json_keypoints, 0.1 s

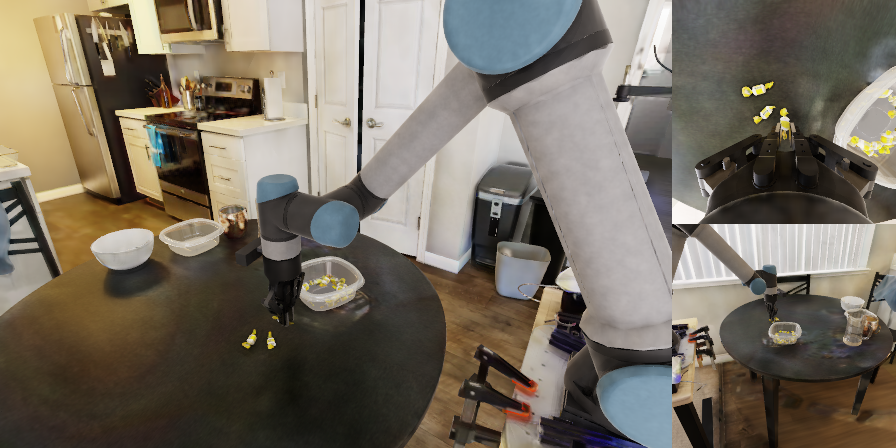R 577 126 57, 1 0 -100, 15 -99 0, 12. Camera 129 582 551, 52 -75 -41, -82 -57 -1
{"arm": {"points": [576.1, 125.4, 177.2, 574.9, 141.5, 57.2, 579.8, 109.6, 57.2]}}

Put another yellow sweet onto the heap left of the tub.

{"arm": {"points": [574.2, 126.1, 149.2, 572.8, 136.4, 29.2, 576.2, 116.7, 29.2]}}
